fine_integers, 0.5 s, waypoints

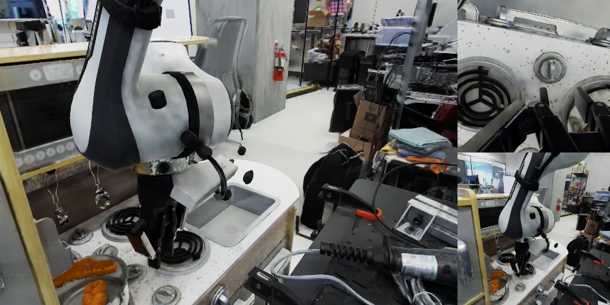R 550 135 95, 1 8 -100, -22 97 8, 36. Camera 202 393 471, 56 -72 -40, -79 -62 0
55003,13498,9532,-3462,31057,1218,3550

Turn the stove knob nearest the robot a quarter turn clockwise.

53044,12593,13294,-3644,31132,828,8860
